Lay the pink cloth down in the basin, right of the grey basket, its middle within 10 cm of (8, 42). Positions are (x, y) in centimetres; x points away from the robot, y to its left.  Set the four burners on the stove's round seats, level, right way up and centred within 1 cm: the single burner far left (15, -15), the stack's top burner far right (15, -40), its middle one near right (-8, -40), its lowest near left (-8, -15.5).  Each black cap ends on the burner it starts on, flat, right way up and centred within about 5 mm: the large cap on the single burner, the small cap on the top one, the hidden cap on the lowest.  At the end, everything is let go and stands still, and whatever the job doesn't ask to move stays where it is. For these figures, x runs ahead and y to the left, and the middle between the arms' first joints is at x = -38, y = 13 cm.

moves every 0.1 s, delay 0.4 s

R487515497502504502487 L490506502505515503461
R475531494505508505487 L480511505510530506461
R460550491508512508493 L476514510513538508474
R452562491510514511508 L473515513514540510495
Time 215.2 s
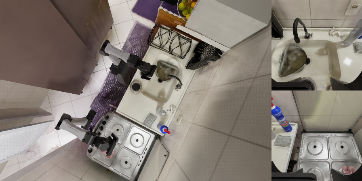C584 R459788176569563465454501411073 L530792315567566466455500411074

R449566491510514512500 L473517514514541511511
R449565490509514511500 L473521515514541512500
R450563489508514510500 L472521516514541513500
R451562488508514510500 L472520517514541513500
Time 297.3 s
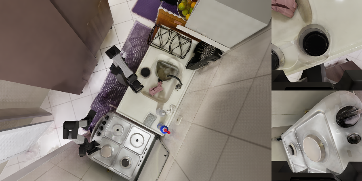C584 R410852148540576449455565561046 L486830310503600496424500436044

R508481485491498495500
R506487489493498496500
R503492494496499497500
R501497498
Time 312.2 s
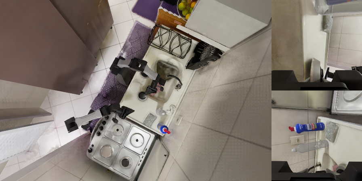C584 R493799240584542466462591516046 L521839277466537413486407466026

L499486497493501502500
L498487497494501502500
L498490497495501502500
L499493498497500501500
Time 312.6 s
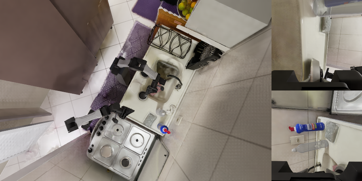C584 R493799240584542466462591516046 L522837277467536413486407466025

L500496499
hold
hold
L499503500
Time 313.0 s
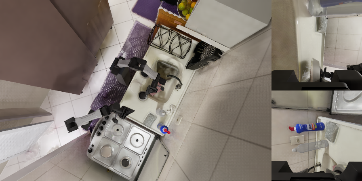C584 R493799240584542466462591516046 L522835276466531411488405471025

L499503500
L499503500
L499503500
L498503501
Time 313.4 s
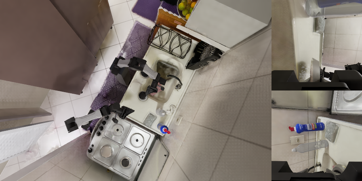C584 R493799240584542466462591516046 L522833276467530411488405473025

L498503501
L498503501
L498502501
L499502501
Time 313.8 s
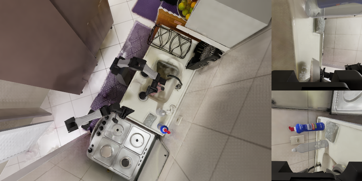C584 R493799240584542466462591516046 L522833276467530411488405473025

hold
hold
hold
L506493495499496500490
L512484489497491499490
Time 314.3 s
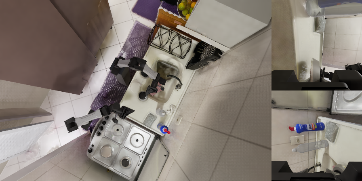C584 R493799240584542466462591516046 L522834276467530411488405473025

L511476487496488499490
L512469486495487498490
L512467485494486497490
L510469484494485497490
L510473482494483497490
L511476480494481496490
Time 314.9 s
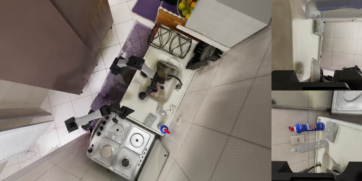C584 R493799240584542466462591516046 L522830275473528408492404473024

L514479477494477496490
L516481475493473496490
L515483473492469496490
L515484472491466496490
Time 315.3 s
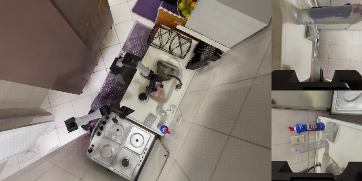C584 R493799240584542466462591516046 L521823273487525404495403476024

L514483472490464496490
L514481472489463496490
L514479475489462496490
L515478477489462496490
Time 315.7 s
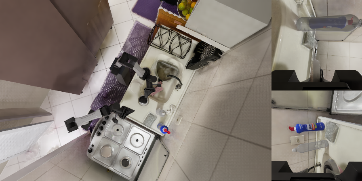C584 R493799240584542466462591516046 L520821266508523403500403477024

L515478480489462496490
L514479483489463496490
L510481484490465496490
L506484484490467497490
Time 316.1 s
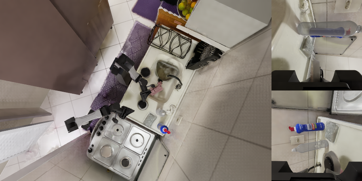C584 R493799240584542466462591516046 L517822257536520409506402481024

L503487484491472498490
L501491483492476499490
L505492485493481499490
L507490487493485498490
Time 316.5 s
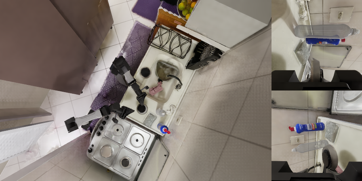C584 R493799240584542466462591516046 L513819249559515421508401487024

L510490493494489498490
L510492497495492498490
L509493497495494499490
L507493496495496499490
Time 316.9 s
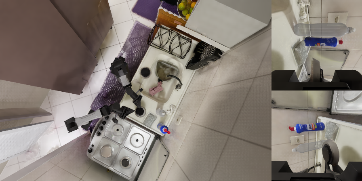C584 R493799240584542466462591516046 L508819243571512431509401491024

L506493495495497499490
L505494495495497499490
L504494495496498499490
L502495497497499499490
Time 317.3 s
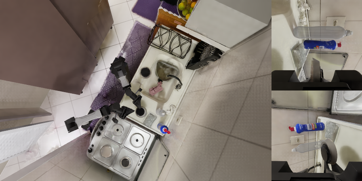C584 R493799240584542466462591516046 L510818243575511435508401492024

L501496498
L500498499
hold
hold
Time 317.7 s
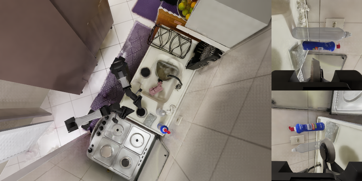C584 R493799240584542466462591516046 L511818242577510436508400495024

L499502500
hold
hold
R505494501499499492500
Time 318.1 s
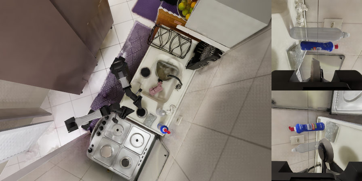C584 R493799240584542466462591516046 L511816242577507437507400497024

R510488502499499484500
R509493502498499481500
R507498501496499481500
R505503500495500482500
R504504498495500482500
R503505498495500483500
R503504498496500483500
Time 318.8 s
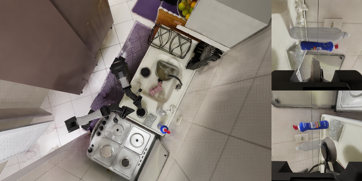C584 R494799241589532467472595515046 L511816242577507437507400497024

R503508497496501486500
R504511496496501489500
R506513495497501492500
R508514494497501495500
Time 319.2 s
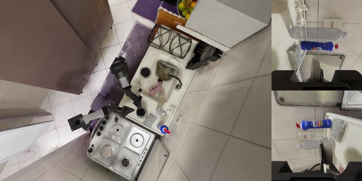C584 R495806241593519469483598509046 L511816242577507437507400497024

R510511493498501497500
R513509491
R515504490
R518499492
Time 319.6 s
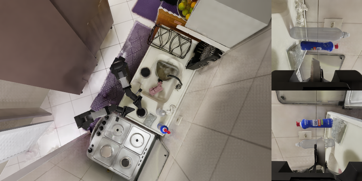C584 R496813242594511469490599505046 L511816242577507437507400497024

R518495494
R517494494
R513497495
R510500495
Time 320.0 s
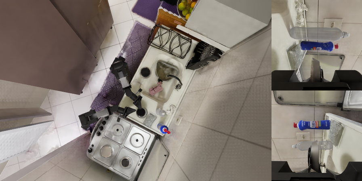C584 R498817239594511468490599503046 L511816242577507437507400497024

R507502497
R506502497
R505501497
R505501497
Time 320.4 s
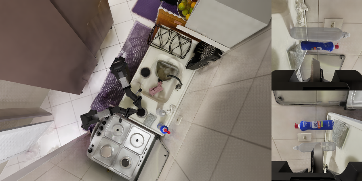C584 R502815238594509468492600504046 L511817242577508437508400497024

R505501497
R505501497
R504501497499501500460
R502501498499501500460
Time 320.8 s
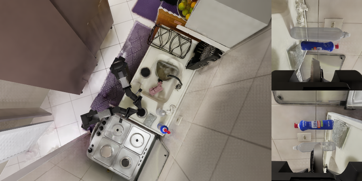C584 R503816238595509469492600504046 L511817242577508437508400497024

R500501499500501500465
R500500500500501500477
R500500500500500500477
R500500500500500500478
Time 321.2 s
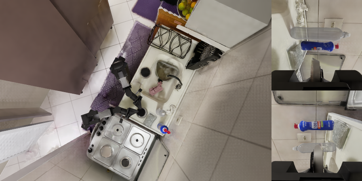C584 R504816237594509468492600504029 L511817242577508437508400497024

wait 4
L500500500500500500524
L500500500500500500524
L500500500500500500519
R500497500
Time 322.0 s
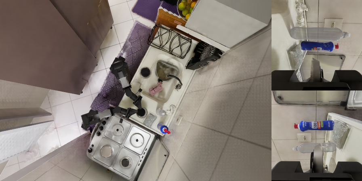C584 R504816237594509468492600504023 L511817242577508437508400497024

R500495500
R500495500
R497494497501496498490 L497499508
R493493494501491497490 L494498517500502500500
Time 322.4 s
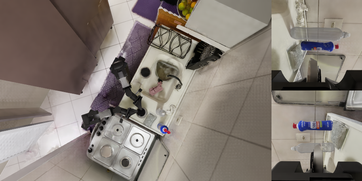C584 R504817237594510468491600503023 L511817242577508437508400497048

R486495484500487498490 L493497529501503500500
R478495476499485498490 L493493536501505499500
R473492470499483497490 L496489540502507498500
R470491469499481496490 L498488543504510496500
R467494471499480496490 L497492540508515494500
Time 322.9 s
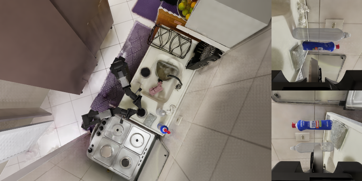C584 R504819235595511471489599502023 L510818245576510436508400495047

R465497475498478497490 L494499535512519492500
R463499481498477497490 L492511530518524491500
R463499484497477497490 L490520527522527490500
R461501488497476497490 L489525527525530490500
